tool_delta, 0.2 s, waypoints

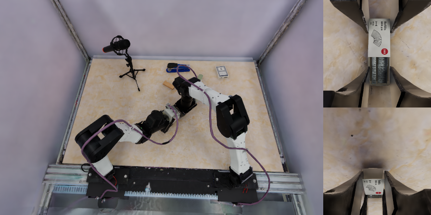R 90 892 424, 0 100 1, 65 1 -76, 31. L 34 892 375, 65 52 55, 65 0 -76, 27. Camera 913, -1 89 46, 100 1 0

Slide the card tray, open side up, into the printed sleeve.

R498502503499499501496 L505500501500502500498
